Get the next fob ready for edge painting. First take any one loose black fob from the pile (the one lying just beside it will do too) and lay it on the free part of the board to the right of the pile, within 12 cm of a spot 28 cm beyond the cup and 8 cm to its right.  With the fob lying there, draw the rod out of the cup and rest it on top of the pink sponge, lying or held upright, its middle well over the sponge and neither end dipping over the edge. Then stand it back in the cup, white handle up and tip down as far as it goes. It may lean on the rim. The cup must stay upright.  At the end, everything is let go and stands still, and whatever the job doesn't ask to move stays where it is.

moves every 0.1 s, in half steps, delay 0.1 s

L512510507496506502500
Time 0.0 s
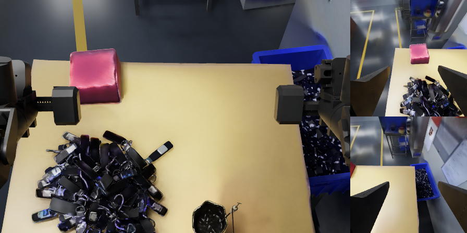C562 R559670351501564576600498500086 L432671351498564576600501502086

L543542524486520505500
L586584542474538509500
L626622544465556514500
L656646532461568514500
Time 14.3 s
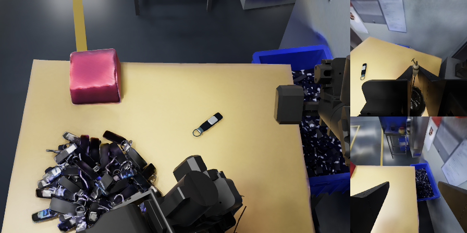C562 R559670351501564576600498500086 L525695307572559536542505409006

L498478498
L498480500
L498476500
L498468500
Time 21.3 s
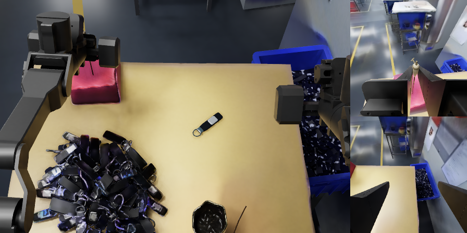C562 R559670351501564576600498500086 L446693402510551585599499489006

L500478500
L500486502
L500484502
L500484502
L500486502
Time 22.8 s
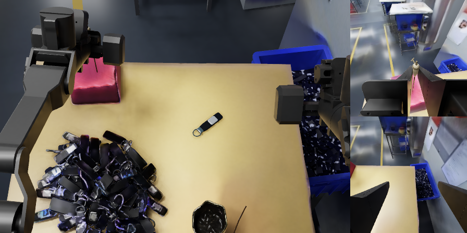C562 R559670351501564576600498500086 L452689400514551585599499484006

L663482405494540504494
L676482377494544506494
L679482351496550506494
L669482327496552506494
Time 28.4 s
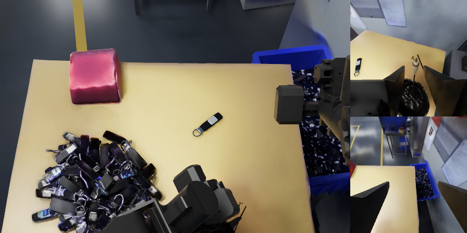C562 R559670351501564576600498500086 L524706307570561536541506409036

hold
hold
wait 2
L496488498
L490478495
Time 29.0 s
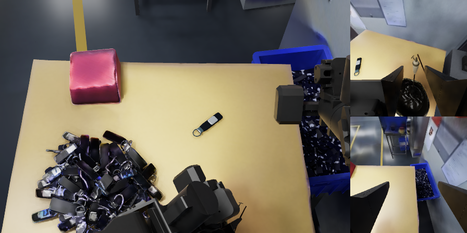C562 R559670351501564576600498500086 L524706307570562536541506409037

L488472493
L488474491
L488474491
L486472493
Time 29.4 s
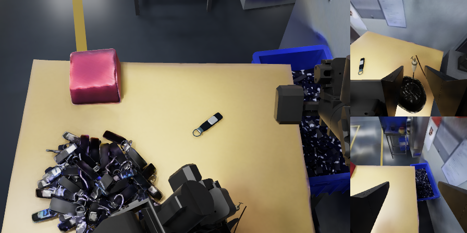C562 R559670351501564576600498500086 L522702305570562536541506409037

L488472493
L488474491
L492482494
L496492498
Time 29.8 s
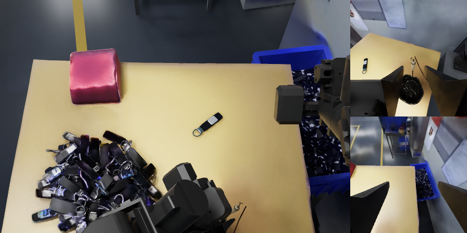C562 R559670351501564576600498500086 L519696304570562536541506409037

hold
hold
hold
hold
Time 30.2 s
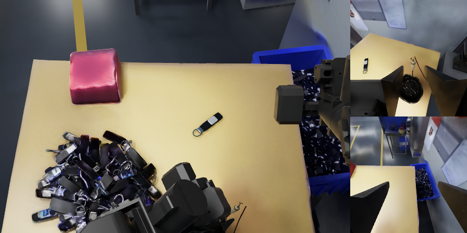C562 R559670351501564576600498500086 L519696303570562536541506409037

hold
hold
hold
hold
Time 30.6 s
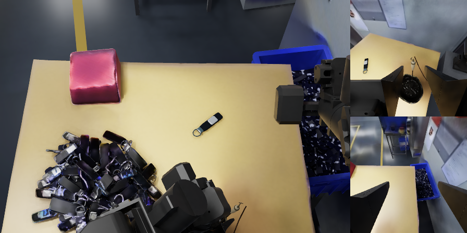C562 R559670351501564576600498500086 L519696303570562536541506409037

hold
hold
hold
hold
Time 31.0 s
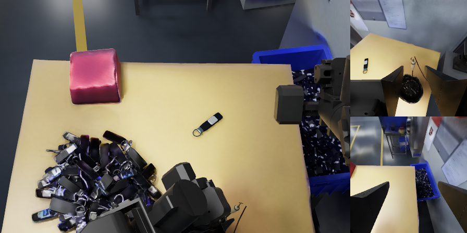C562 R559670351501564576600498500086 L519696303570562536541506409037

done
